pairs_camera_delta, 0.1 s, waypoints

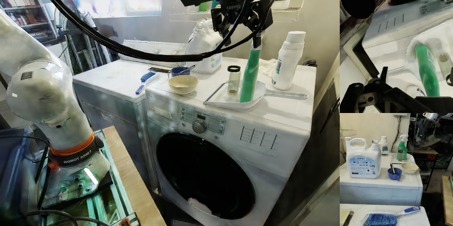R 192 -178 439, 39 71 59, -52 -36 78, 88. Camera 357, -7 -83 -56

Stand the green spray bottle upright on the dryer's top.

position x=+53 y=-81 z=+24 rotation rx=+4.1 ry=-14.5 rz=-9.6
